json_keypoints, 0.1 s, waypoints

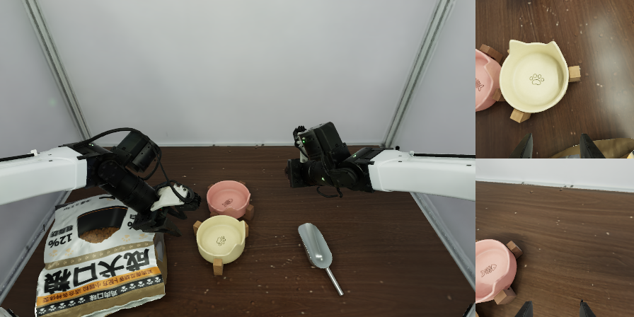R 399 -142 172, 73 23 -64, 23 -97 -9, 40. L 248 142 150, 2 -59 -81, -98 16 -13, 41. Camera -161 9 669, 78 0 -63, -1 -100 0
{"right": {"points": [310.5, -170.1, 248.5, 391.8, -112.9, 174.9, 405.6, -171.0, 169.4]}, "left": {"points": [246.3, 211.9, 247.4, 218.6, 146.5, 146.0, 277.9, 136.8, 154.2]}}

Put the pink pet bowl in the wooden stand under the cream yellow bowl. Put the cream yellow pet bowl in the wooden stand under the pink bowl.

{"right": {"points": [343.0, -105.5, 228.7, 409.3, -44.2, 144.3, 428.9, -100.0, 140.0]}, "left": {"points": [264.1, 176.6, 233.8, 216.3, 124.3, 132.5, 269.9, 99.1, 137.6]}}
